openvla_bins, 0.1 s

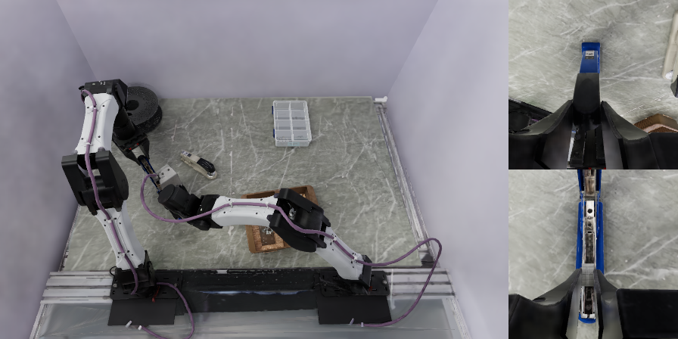R -256 102 982, -58 -24 78, 73 -58 37, 12. L -350 -36 955, 0 54 84, 74 -57 37, 28. Camera 962, 2 -52 -86

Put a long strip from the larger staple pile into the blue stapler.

129 129 129 128 128 128 0 128 128 128 128 128 128 49
